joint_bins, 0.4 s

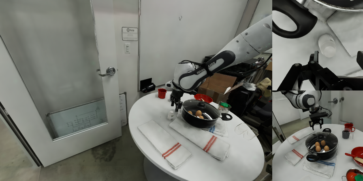R joints 5 66 1 -74 0 140 -54, 711 72 110, -2 0 -100, -86 50 1, 66. Camera 346 692 602, 71 -52 -47, -58 -81 2

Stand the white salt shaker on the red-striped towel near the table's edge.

128 141 128 141 128 128 128 200
